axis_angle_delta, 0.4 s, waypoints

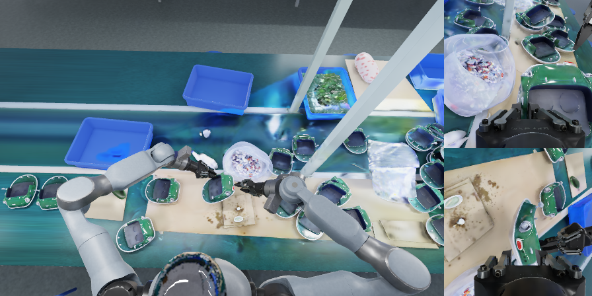R 414 -131 227, 28 59 -76, 31 70 65, 38. L 495 -27 151, -7 -77 -63, -98 -7 19, 14. Camera 77 -50 1233, 47 0 -88, 2 -100 1

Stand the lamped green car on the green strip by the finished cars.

right position: -2.4 -0.3 1.4; rotation: -0.31 0.56 -0.77 15.6; gripper: 4.2
left position: -2.2 -1.8 1.0; rotation: 0.81 -0.21 0.55 9.3; gripper: 0.0
